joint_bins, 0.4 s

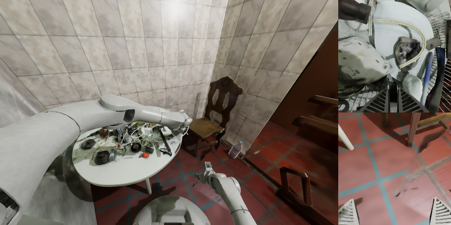R joints -69 -1 1 -102 0 -54 0, 422 -244 -202, 49 -2 -87, -1 -100 2, 119. L joints -32 9 113 -82 -160 -34 58, 634 -31 51, 50 5 -86, 54 -80 26, 12. Base. Camera 47 24 650, 84 0 -54, 1 -100 1

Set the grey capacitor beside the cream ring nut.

128 128 128 128 128 128 128 253 108 156 125 90 125 147 129 14 128 128 128
